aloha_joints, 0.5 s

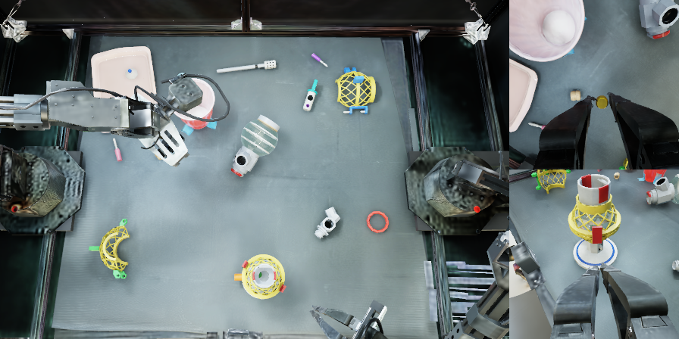R joints 66 26 17 -69 84 135, -258 -139 109, 52 78 -34, 83 -56 0, 0. L joints 8 -10 30 11 56 -39, 75 146 142, 18 -21 -96, -75 -66 1, 12. Camera -207 -15 934, 27 -1 -96, 0 -100 1
[0.133, -0.175, 0.527, 0.196, 0.984, -0.688, 0.19, 1.151, 0.447, 0.300, -1.205, 1.474, 2.354, 0.00]

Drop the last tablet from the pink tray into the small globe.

[-0.037, -0.077, 0.366, 0.168, 1.053, -0.613, 0.14, 1.151, 0.447, 0.300, -1.205, 1.474, 2.354, 0.00]
